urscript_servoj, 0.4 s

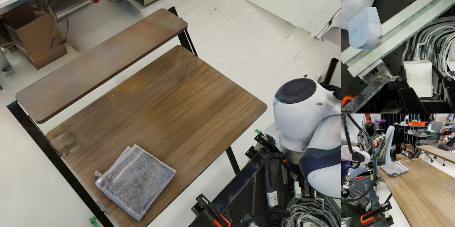R joints -16 0 5 -173 -25 148 -23, 180 -61 104, -39 -14 -91, -56 82 11, 38. Camera 228 366 810, 42 -38 -82, -67 -74 0
servoj([-0.2837, -0.0078, 0.0876, -3.0150, -0.4285, 2.5912, -0.3986])
rq_move(146)

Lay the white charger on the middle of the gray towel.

servoj([-0.1894, -0.3178, 0.1157, -2.9751, -0.1765, 2.2308, -0.5316])
rq_move(255)
